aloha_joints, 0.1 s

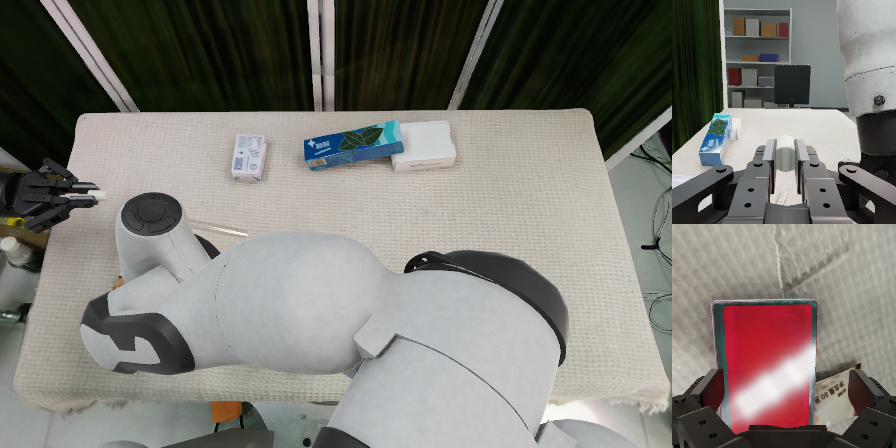R joints 37 36 22 -111 13 154 116, 317 330 57, -16 31 -94, -86 42 28, 85. L joints 59 43 -15 -99 -48 70 99, 460 422 198, 6 -100 0, -100 -6 2, 13. Camera 172 -2 859, 37 2 -93, 6 -100 1
[1.030, 0.753, -0.265, -1.731, -0.840, 1.226, 1.727, 0.15, 0.645, 0.633, 0.380, -1.944, 0.222, 2.693, 2.018, 1.00]

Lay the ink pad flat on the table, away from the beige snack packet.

[1.031, 0.764, -0.267, -1.715, -0.839, 1.220, 1.731, 0.03, 0.662, 0.647, 0.352, -1.925, 0.196, 2.713, 2.024, 1.00]
